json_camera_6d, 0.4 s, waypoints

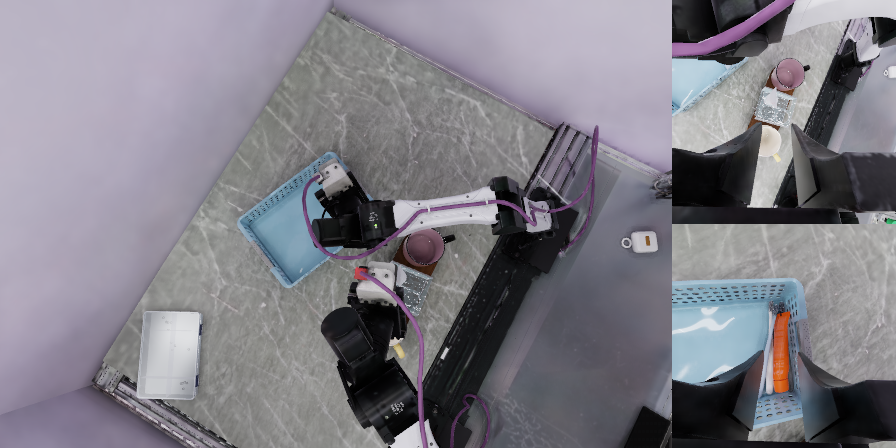R 11 -74 1111, -31 -63 71, 85 -52 -10, 38. L 91 126 863, 26 -63 73, 96 5 -29, 34. Camera 1233, 1 -17 -99
{"right": {"position": [0.011, -0.074, 1.111], "rotation": [-0.438, -0.570, -0.695, 0.845, -0.525, -0.103], "gripper": 0.038}, "left": {"position": [0.091, 0.126, 0.863], "rotation": [-0.146, -0.776, -0.614, 0.956, 0.050, -0.291], "gripper": 0.034}}

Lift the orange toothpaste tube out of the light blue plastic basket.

{"right": {"position": [0.020, -0.055, 1.145], "rotation": [-0.519, -0.632, -0.576, 0.834, -0.521, -0.180], "gripper": 0.038}, "left": {"position": [0.094, 0.124, 0.871], "rotation": [-0.154, -0.800, -0.580, 0.942, 0.059, -0.331], "gripper": 0.034}}
